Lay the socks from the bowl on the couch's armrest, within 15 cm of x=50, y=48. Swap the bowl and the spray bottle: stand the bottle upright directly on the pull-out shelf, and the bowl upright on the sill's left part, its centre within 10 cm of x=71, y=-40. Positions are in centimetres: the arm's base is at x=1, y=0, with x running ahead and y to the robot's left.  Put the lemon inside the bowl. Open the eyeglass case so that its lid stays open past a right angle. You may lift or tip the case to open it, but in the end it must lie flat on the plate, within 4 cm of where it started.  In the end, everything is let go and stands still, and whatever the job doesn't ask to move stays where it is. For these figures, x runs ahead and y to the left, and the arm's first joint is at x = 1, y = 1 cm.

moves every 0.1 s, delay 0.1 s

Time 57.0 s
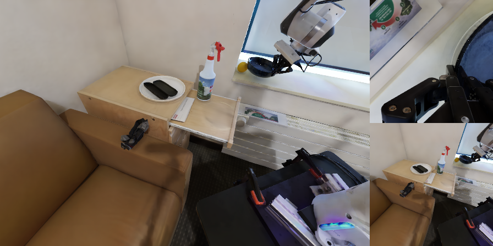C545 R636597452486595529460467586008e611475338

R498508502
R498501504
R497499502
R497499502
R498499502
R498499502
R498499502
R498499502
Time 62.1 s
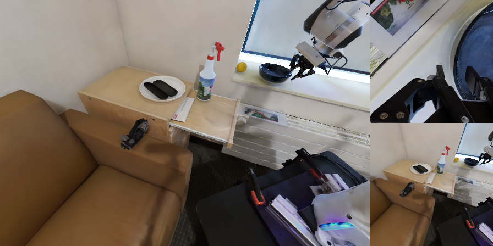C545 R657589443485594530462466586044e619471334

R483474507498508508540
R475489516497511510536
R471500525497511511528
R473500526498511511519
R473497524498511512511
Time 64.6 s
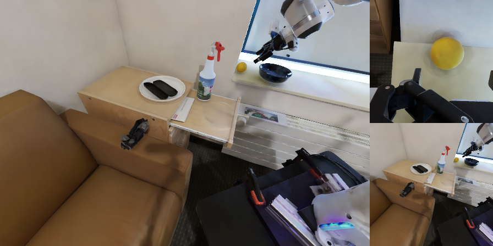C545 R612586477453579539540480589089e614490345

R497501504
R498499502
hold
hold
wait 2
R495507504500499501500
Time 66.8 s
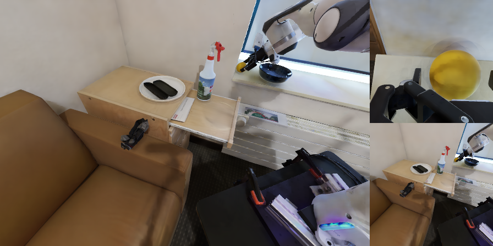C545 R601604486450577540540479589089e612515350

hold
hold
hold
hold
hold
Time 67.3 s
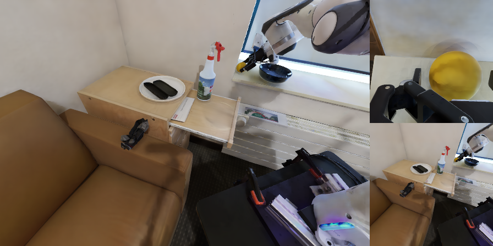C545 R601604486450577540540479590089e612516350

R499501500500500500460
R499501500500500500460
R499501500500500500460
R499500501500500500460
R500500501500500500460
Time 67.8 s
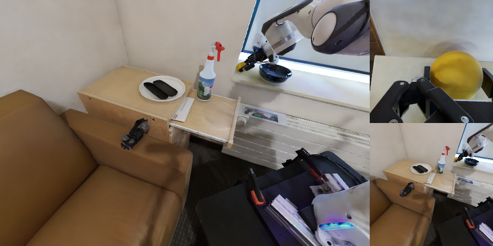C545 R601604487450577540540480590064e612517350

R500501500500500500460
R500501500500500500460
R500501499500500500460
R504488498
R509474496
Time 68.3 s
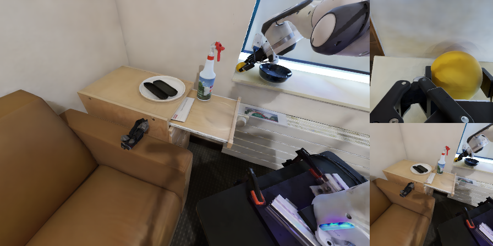C545 R601604486450577539540480590064e613514350

R515458494
R518452492499499500490
R521463489498500497490
R523472488497500495490
R524482486495501493490
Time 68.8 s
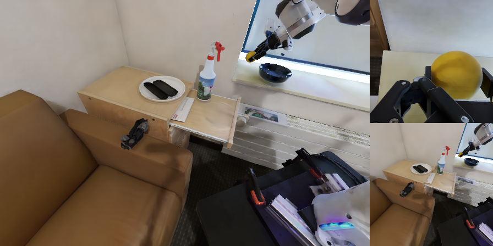C545 R611584482453580538539480590064e614498347

R527486486494501491490
R529491485494501490490
R529496485493501490490
R530498484493501489490
R530498485493500489490
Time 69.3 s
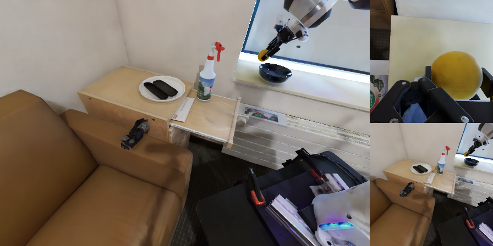C545 R627581475470591528537484591064e614491345

R529497485493501489490
R530498485493501489490
R530501486493501489490
R529504485493501490490
R524514489494501491490
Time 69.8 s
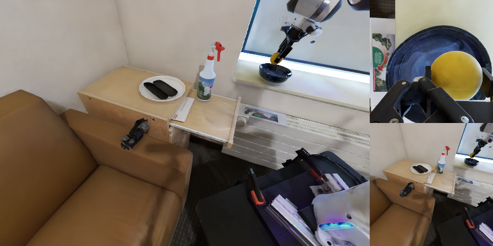C545 R645583466490598515535489593064e613492346

R519522492496501493490
R509528497498500496490
R503525500
R500518502
R500513502
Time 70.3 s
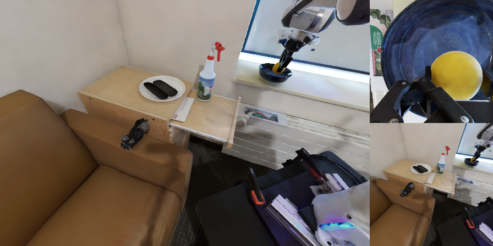C545 R648595463496599512535490593064e613496347

R500511502
R500510502
R500508503
R500505502
R500504502
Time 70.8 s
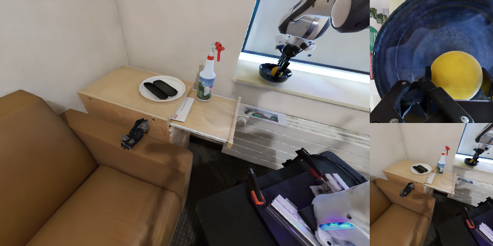C545 R648600464496599512535490593064e613500348

R499504502
R500506502
R500507502
R500506502
R500506501
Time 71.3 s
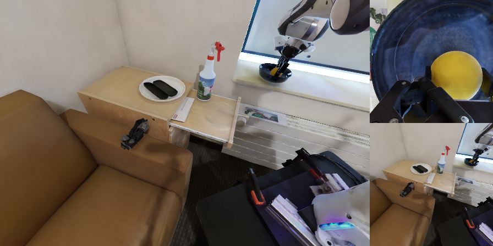C545 R648601464496599512535490593064e613501348

R500506501
R500506501
R500506501
R499506500
R499506500
R499506500
R499506500
R499506500
R499506500
R499506500
R499506500
R499503500500500500521
R499500500500500500521
R499499500500500500521
R500498501501500500514
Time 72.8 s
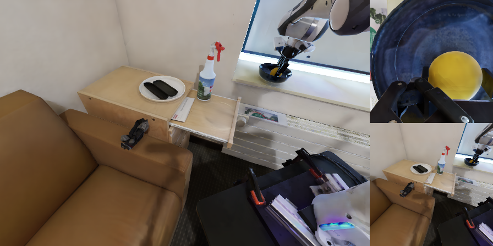C545 R648602464495599512535490593079e613500348

R501487500501500500505
R501477497
R500464495
R500459493
R501458493
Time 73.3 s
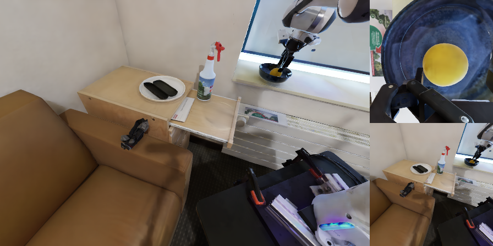C545 R649588463495599513535489593084e612492346

R502458492
R502458492
R501458493
R500476496
R500495498
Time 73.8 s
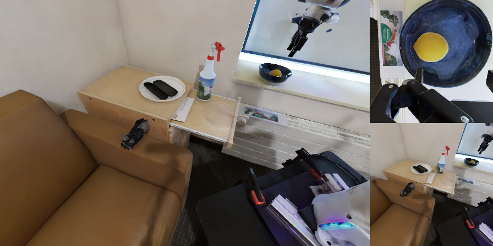C545 R650567460495599513535489593084e611481342

R501506500
hold
R499497501
R499498500
hold
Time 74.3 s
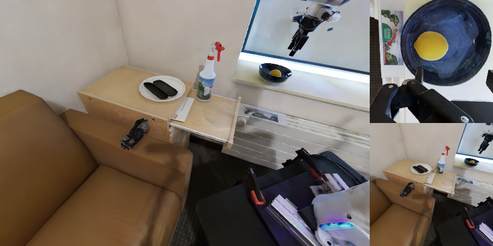C545 R650569460495599513535490593084e611481341

hold
hold
hold
hold
hold
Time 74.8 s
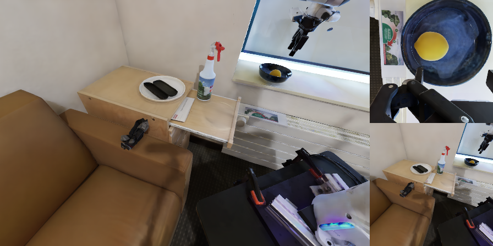C545 R650569460495599513535490593084e611481341

hold
hold
hold
hold
hold
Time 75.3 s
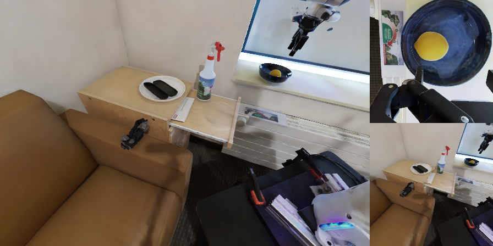C545 R650569460495599513535490593084e611481341

hold
hold
hold
hold
hold
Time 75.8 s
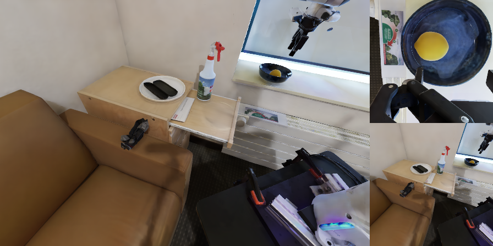C545 R650569460495599513535490593084e611481341

done
